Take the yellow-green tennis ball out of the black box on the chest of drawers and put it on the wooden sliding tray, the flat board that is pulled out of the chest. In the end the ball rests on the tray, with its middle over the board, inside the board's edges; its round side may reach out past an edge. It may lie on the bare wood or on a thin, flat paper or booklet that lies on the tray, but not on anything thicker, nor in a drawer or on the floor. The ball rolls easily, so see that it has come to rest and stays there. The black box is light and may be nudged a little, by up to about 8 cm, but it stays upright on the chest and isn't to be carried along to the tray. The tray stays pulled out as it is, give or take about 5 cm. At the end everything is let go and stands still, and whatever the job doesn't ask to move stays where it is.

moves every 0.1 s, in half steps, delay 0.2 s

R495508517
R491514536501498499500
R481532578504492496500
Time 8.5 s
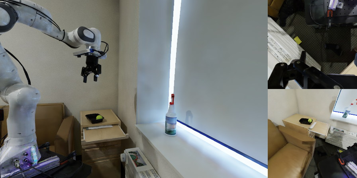C506 R432519482496595469415514551089e355449414

R470548615507490493500
R460564647510486493500
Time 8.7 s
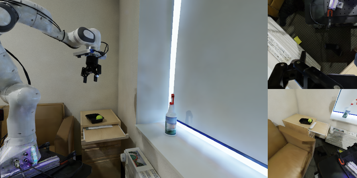C506 R431520484497595469415514550089e356448414

R456574662511484491500
R455578670512482490500
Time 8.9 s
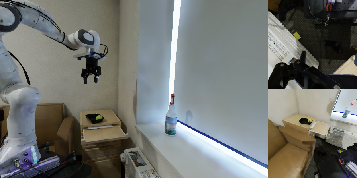C506 R430522490499595470413514548089e357448416

R456580671514480488500
R458578669515480487500
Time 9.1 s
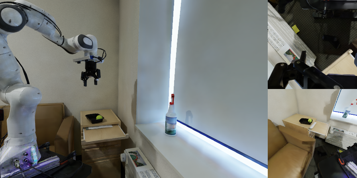C506 R427526501503596473411515544089e359447420

R459578668515478487500
R463576669517476485500
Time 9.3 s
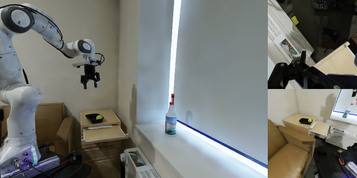C506 R424532514508597476409517538089e361447426

R468574671517474485500
R475574672517472483500
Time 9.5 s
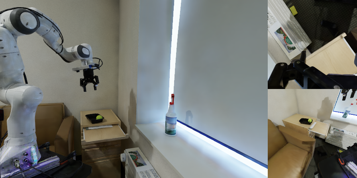C506 R419540530514598483407519532089e363447433

R476576673515472481500
R478580675516472480500
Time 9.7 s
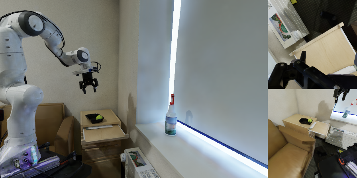C506 R415546542518598489405520526089e366447440

R476582676516472480500
R478586677517474483500
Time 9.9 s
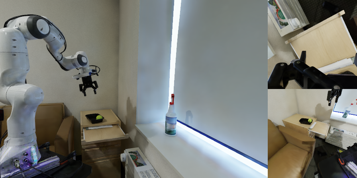C506 R413552554523597495405523519089e368449447

R479588676517474483500
R483592677515476484500
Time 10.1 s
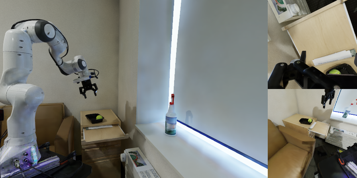C506 R411556563527596499405527514089e369450454

R483594677515476484500
R488600679514478485500
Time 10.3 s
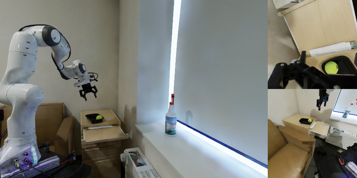C506 R408565578531595507405531506089e372455465

R490604678515480487500
R500612671514484488500
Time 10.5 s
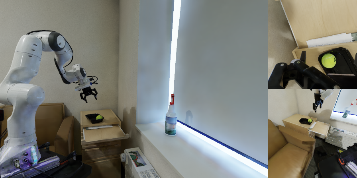C506 R406572590534593512406534501089e374461474

R507618667512486487500
R518614644510492490500
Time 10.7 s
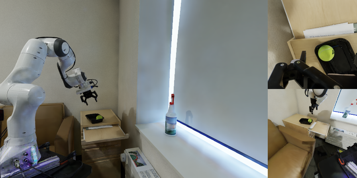C506 R404577598535592516407536497089e375466481

R524606625507496493500
R528584593506498494500
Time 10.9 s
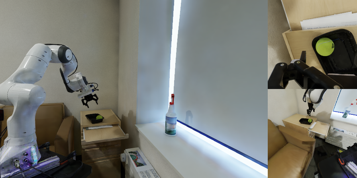C506 R404588611536591520408538494089e376476491

R530562570506498494500
R525532546504498493500
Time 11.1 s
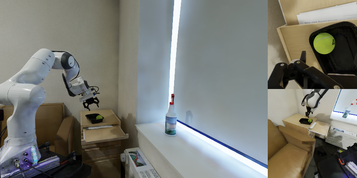C506 R405597618536591521408538494089e376485498

R518510531503498494500
R510496521503498494500
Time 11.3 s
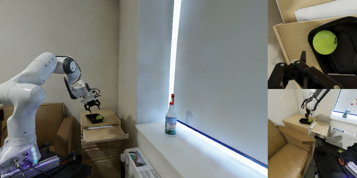C506 R406601622536591521408538494089e377491501

R507492515503496494500
R507494510501496496500
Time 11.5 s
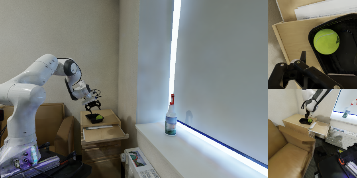C506 R407603624537590522408539495089e377494503

R507496507
R507498504
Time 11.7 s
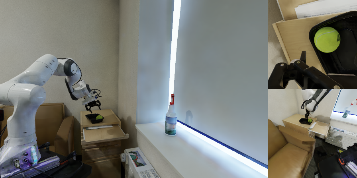C506 R407603625537590523408539495089e377494503

R504500504
hold
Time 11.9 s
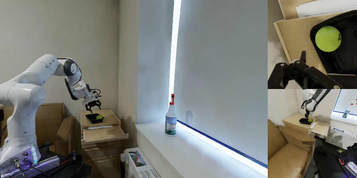C506 R408602625537590523408540495089e377494503

hold
hold
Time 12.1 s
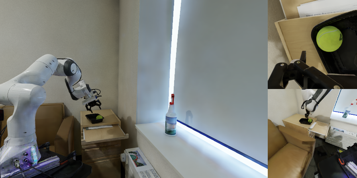C506 R408602625538590523409540494089e377494503

hold
hold
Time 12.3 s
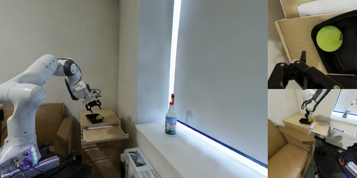C506 R408602626538589523409541494089e377495503

hold
R501516499
R503534497
R510562501
R517582505
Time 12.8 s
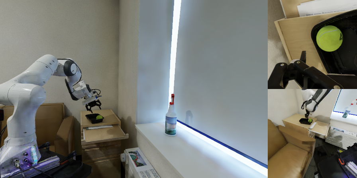C506 R408603626538589524409540493089e377495503

R520582511
R520574516
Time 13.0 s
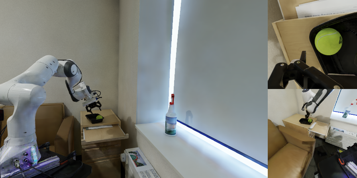C506 R408606625538590523409540493089e377496504

R517554519
R515540519
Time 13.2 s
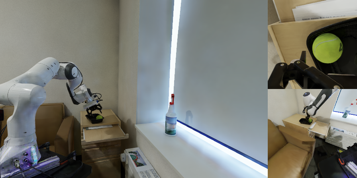C506 R410614625538590523409540492089e378502506

R513526518
R512518514
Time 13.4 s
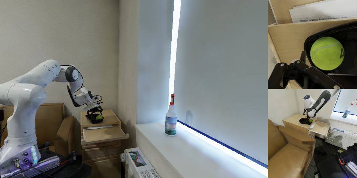C506 R411618626538590523409540492089e379506507

R510510510
R506506506
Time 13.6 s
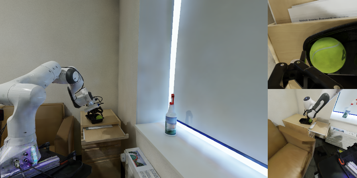C506 R412621627538590523409541493089e379508508

R504502504
hold
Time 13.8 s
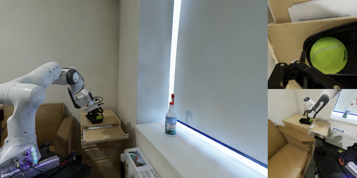C506 R413621628538589523409541493089e379510508

hold
R503500500500502500460
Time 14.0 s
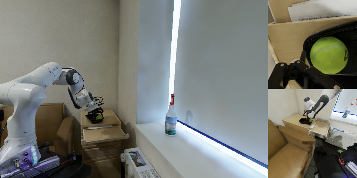C506 R413622628538589524409541493089e379510508

R503502497500502500460
R503502497499502501460
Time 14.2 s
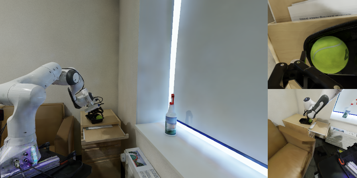C506 R413621628538589524409541493087e379510508

R503502497499502501460
R501500499499502501460
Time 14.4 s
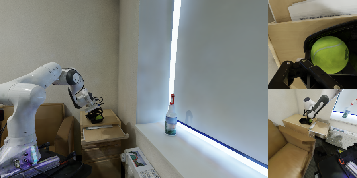C506 R413621628538589524409541493071e379510508

R500500497499502501460
R497500497499502501460
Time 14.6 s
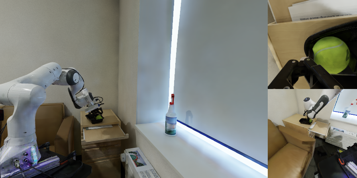C506 R413621628538589524409541493064e379510508

R497500497499502501460
R497500497
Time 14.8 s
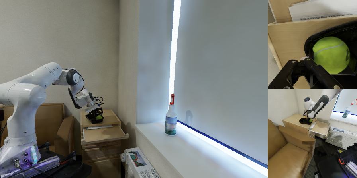C506 R414621628538589524409541493064e379511508

R497500497
R497500497
hold
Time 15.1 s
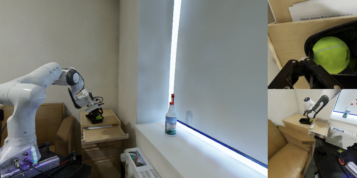C506 R414621628538589524409541493064e379511508

R496482499
R493464499
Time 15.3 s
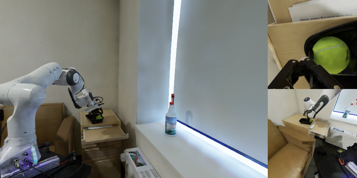C506 R413621628538589523409541494064e379511508

R497426486
R501392467499500501490
